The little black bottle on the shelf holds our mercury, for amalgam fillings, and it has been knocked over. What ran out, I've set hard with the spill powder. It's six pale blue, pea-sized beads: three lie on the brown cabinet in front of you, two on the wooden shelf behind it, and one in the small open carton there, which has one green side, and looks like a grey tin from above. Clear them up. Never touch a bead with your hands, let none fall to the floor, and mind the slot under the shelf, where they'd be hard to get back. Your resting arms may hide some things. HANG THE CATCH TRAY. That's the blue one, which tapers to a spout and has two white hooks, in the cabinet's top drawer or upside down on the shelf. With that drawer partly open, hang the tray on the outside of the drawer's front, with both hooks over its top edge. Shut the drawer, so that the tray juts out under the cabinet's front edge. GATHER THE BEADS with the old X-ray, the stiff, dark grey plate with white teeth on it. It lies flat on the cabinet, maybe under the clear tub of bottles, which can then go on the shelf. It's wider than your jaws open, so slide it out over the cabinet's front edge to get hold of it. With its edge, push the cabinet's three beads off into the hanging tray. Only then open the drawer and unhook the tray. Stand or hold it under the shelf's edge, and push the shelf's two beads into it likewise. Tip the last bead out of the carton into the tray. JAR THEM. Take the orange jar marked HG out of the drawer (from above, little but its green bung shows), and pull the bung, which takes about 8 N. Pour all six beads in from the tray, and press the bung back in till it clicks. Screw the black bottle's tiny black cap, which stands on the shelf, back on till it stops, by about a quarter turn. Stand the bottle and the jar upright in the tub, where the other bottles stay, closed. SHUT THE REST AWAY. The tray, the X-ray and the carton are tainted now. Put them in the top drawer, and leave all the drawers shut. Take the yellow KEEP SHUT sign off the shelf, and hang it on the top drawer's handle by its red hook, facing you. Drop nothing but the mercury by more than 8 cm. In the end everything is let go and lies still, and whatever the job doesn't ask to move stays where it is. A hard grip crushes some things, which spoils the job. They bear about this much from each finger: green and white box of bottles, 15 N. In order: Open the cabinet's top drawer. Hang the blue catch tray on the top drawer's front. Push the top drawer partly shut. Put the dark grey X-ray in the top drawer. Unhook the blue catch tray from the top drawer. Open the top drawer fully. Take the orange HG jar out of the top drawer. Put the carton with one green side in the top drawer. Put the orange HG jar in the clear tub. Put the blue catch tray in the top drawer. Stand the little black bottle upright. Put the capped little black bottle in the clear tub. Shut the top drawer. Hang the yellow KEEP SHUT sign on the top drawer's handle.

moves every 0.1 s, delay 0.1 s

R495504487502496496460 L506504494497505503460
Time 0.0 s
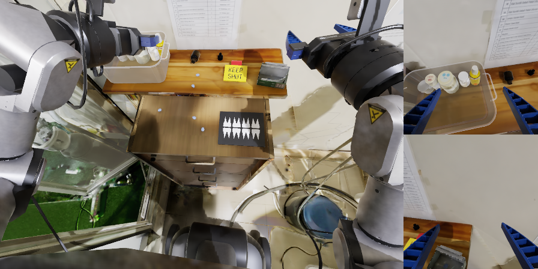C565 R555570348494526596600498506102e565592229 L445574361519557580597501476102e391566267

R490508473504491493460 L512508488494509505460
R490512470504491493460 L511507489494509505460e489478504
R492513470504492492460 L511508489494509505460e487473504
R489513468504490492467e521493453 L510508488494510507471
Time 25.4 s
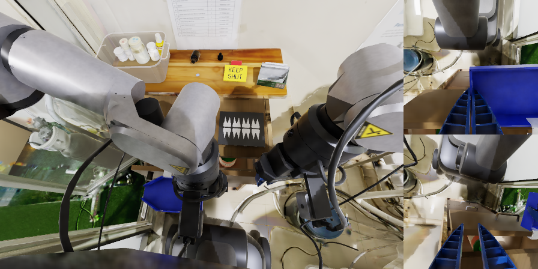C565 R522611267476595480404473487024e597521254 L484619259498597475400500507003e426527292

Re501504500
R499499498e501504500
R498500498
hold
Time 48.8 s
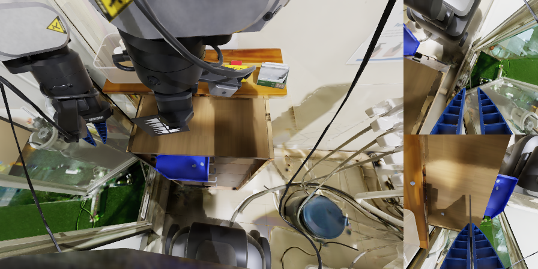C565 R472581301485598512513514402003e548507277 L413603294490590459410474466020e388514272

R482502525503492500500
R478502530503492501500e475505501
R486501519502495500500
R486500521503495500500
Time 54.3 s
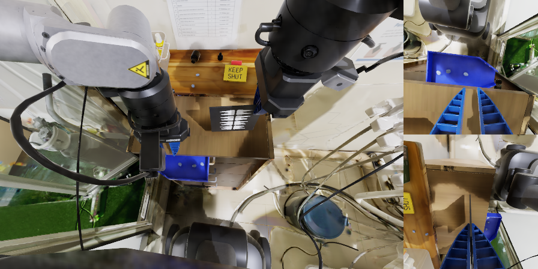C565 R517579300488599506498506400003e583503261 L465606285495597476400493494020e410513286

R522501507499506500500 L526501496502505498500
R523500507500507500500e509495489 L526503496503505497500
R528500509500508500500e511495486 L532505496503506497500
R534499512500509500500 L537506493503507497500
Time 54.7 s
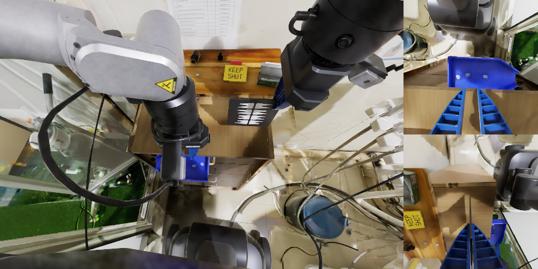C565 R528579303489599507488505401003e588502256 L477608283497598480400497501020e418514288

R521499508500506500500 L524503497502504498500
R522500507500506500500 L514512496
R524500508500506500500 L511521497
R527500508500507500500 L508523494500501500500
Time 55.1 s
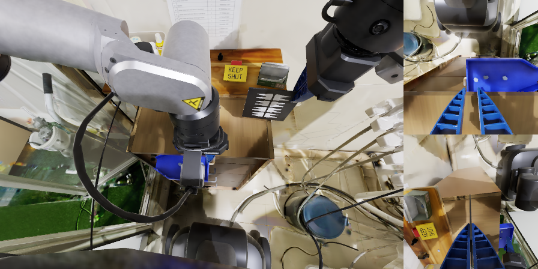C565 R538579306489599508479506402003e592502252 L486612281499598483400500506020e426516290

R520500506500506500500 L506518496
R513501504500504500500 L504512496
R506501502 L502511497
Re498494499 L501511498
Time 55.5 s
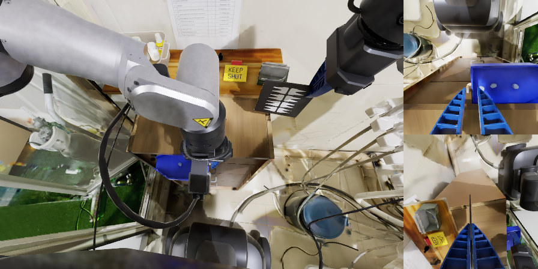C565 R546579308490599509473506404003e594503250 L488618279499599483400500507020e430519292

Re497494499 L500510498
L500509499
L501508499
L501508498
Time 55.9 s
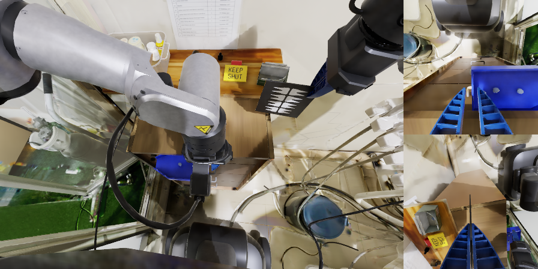C565 R546579308490599509472506404003e594501249 L489621279499599483400500507020e431521292

L501508498e499511501
L500507499e498511501
L501503499
hold
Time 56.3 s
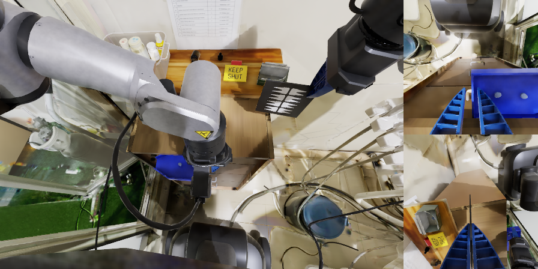C565 R546579308490599509472506404003e594501249 L489625278498598483400500507020e431525292

hold
hold
L501500500500500500480
L500500500500500500480
L500500500500500500492
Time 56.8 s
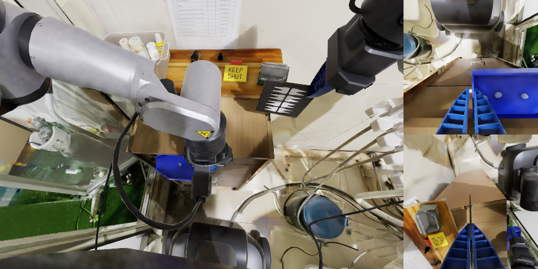C565 R546579308490599509472506404003e594501249 L489625278498598483400499507006e431525292

hold
hold
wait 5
L500500485
L499500470
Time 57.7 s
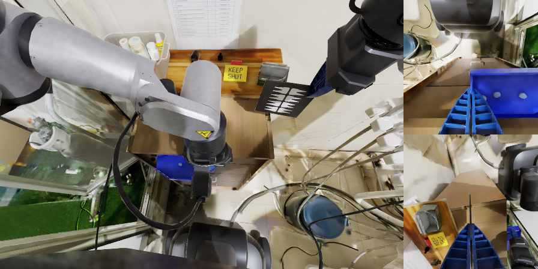C565 R546579308490599509472506404003e594501249 L489625278498599483400499506003e431525292

L498499459
L498499459
L497492470e502500500
L497485478e499497499
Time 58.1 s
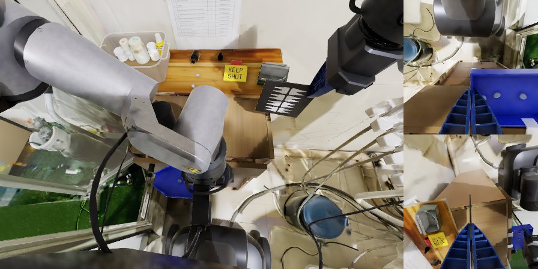C565 R546579308490599509472506404003e594501249 L488624264499599483400500506003e432523292

L495467493
L491452504
L492456515502494500497
L491467516502489500498
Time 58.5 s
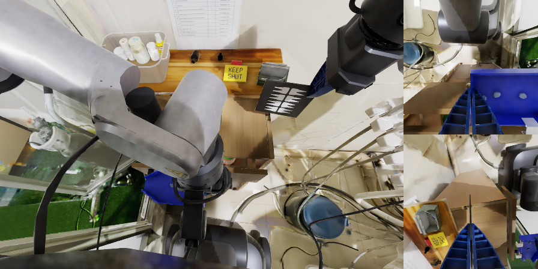C565 R546579308490599509472506404003e594501249 L486610262499598482400500505003e427517291

L491483516501485500497
L493494516501482500497
L493500515500481501498
L493501515500481501497e484505497
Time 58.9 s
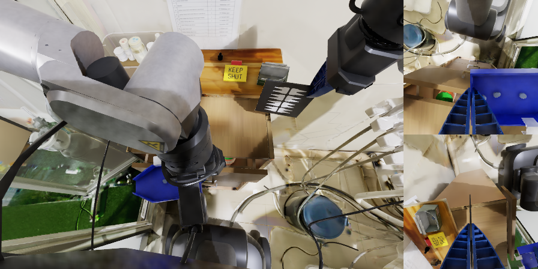C565 R546579308490599509472506404003e594501249 L484604268503599483402500482003e419512288

L493500516500480501497e484506497
L493500515500480500497
L493500516500481500497
L493500515500481501498
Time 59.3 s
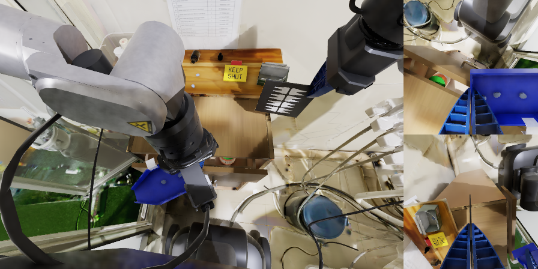C565 R546579308490599509472506404003e594501249 L482604275508599485411500454003e414514287

L493500515500480501498
L493500516500481501497
L492500517500481501497
L492500516500481500498
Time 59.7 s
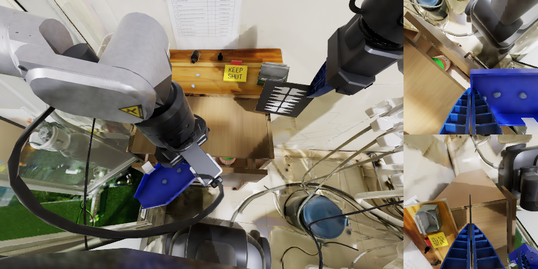C565 R546579308490599509472506404003e594501249 L480604281512598487427500431003e409513286

L492500515501481500498
L493501515500481501498
L493501515500481501498e492505498
L493500516500480501497e491505497
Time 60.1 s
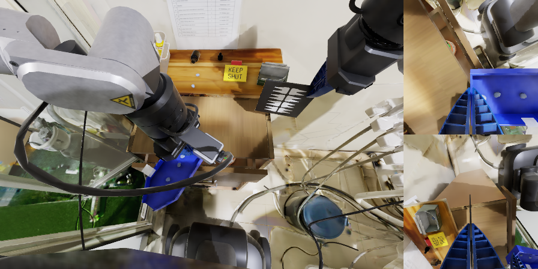C565 R546579308490599509472506404003e594501249 L478604287515598491450500414003e406513284

L493500515500481501498
L493499516500481500498
L492500516500481500498
L492500516500481501498
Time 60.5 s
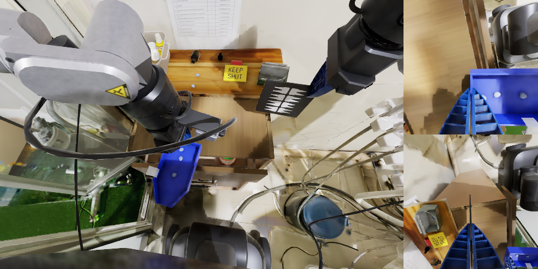C565 R546579308490599509472506404003e594501249 L476604293517598496476500403003e403514283

L493500515500481501498
L493499516501481501498
L493500516501481501498
L493500516500481501498
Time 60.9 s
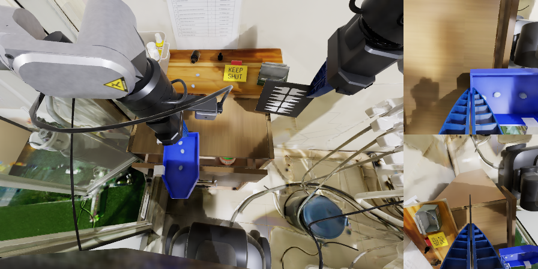C565 R546579308490599509472506404003e594501249 L474604299517598501505500400003e402513282

L492499516500481500498
L492499516500481500498e496504499
L493500515500481501498e498505500
L494500515500481501498
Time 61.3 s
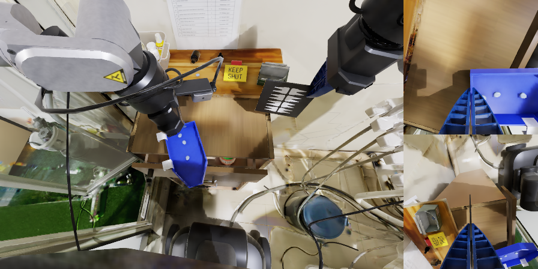C565 R546579308490599509472506404003e594501249 L471604306517598505533499406003e401514282

L494499515500481501498
L493499515500481501498
L493500514501483501498
L494500512501486501498
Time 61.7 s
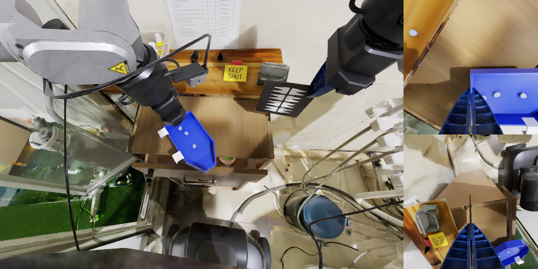C565 R546579308490599509472506404003e594501249 L469604312514598510558499419003e402514283

L495500509500489501498
L496499505500494501498
L497500505500494501498
L496500506500492500498
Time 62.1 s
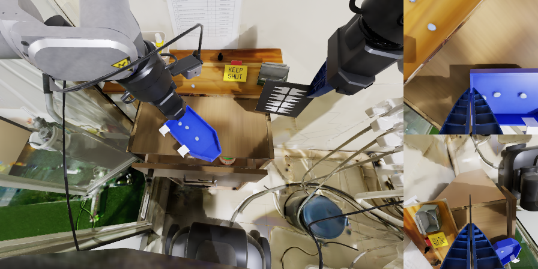C565 R546579308490599509472506404003e594501249 L468604315513598512569500428003e403514283

L496499507500491500498
L495499508500491501498
L496500506500494501498
L498500502
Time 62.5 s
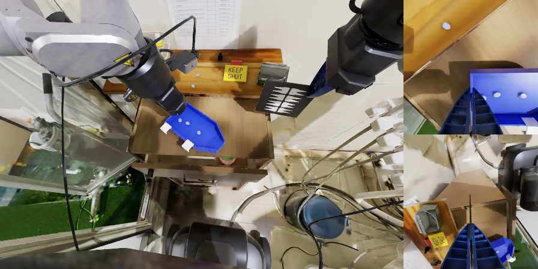C565 R546579308490599509472506404003e594501249 L467604318512598513577499436003e403514283

hold
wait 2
L496502504500492501498
L494505508500485500498
L493506510500484500498
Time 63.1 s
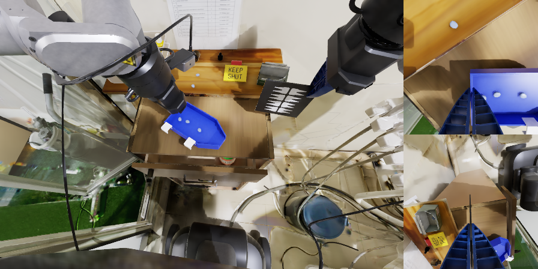C565 R546579308490599509472506404003e594501249 L466604319510599514583500444003e404514283

L493507509500484500498
L493507508500483501498
L493507508500483501498
L493507509500484500498
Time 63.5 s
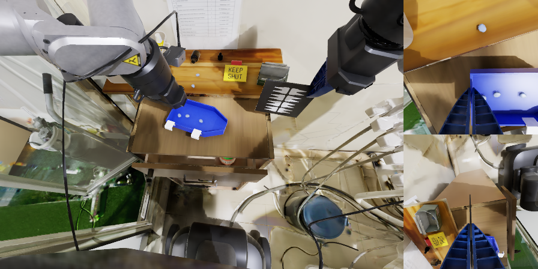C565 R546579308490599509472506404003e594501249 L464607323506598516594500466003e405515284

L492507509500484500498
L494508508500488500498
L497507507500493500498
L498507506499495500498
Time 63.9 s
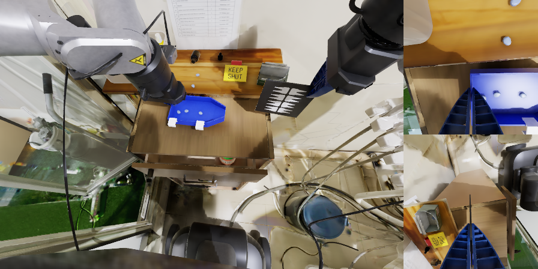C565 R546579308490599509472506404003e594501249 L461609326503598517599500485003e407516285

L499506505499495500498
L499506505
L500506505
L500506505
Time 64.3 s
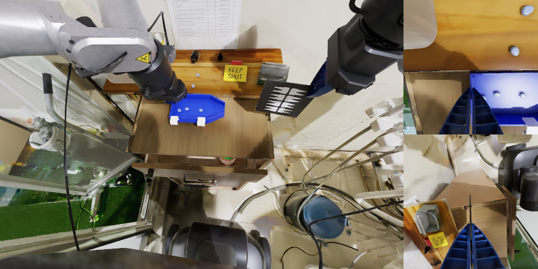C565 R546579308490599509472506404003e594501249 L461611329502599517600500490003e408518286

L500504503
L499501502
L499501502
L499501502
